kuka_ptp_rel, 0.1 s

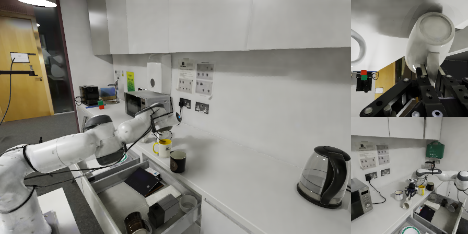R joints -29 75 67 -58 -3 98 -98, 690 248 76, -32 81 -50, -93 -37 0, 16. Camera 82 -775 580, 64 70 -31, 74 -67 2

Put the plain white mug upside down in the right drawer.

PTP_REL {A1 0.00, A2 -0.40, A3 0.18, A4 0.21, A5 0.19, A6 -0.36, A7 0.33}
GRIP(0.0)
